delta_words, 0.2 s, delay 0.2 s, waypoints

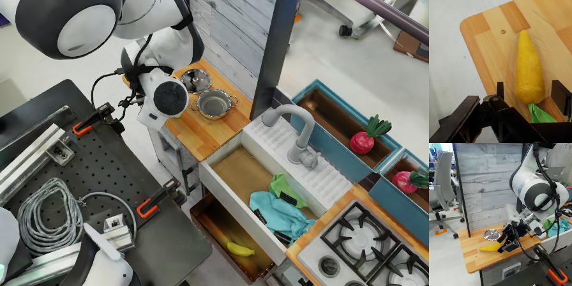R -162 842 619, -22 77 60, 95 2 31, 58. Camera 881, 0 88 47, 100 0 0

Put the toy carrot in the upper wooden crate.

R right 4 down 21 away 7 tipright 1 close 1
